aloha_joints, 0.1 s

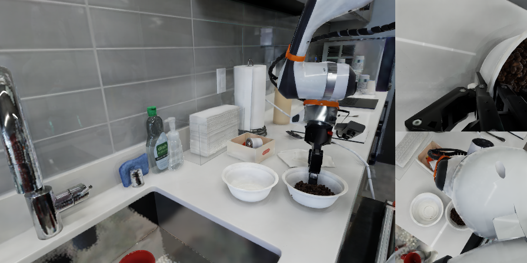R joints -6 11 -36 -151 28 133 -85, 251 -180 21, -13 42 -90, -27 85 44, 7. Camera 100 450 385, 65 -69 -32, -74 -67 -5
[-0.101, 0.191, -0.620, -2.641, 0.481, 2.326, -1.475, 0.08]

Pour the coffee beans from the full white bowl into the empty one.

[-0.099, 0.177, -0.626, -2.640, 0.464, 2.318, -1.459, 0.08]
